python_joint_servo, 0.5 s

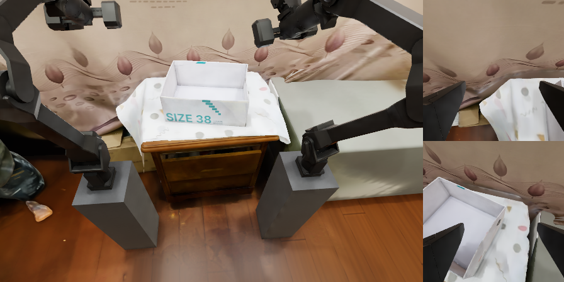R joints 21 59 66 -48 -1 1, 280 -200 520, 69 28 -67, 36 -93 -2, 86. L joints 0 71 75 -43 0 0, 359 311 538, 77 0 -64, 1 -100 1, 86. Camera -339 19 810, 64 -5 -77, -7 -100 1
right.servo_j([0.362, 1.035, 1.147, -0.839, -0.015, 0.019])
right.gripper.move(0.086)
left.servo_j([0.004, 1.242, 1.302, -0.757, 0.006, -0.007])
left.gripper.move(0.086)

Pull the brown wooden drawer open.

right.servo_j([0.940, 0.977, 0.997, -0.742, 0.114, 0.195])
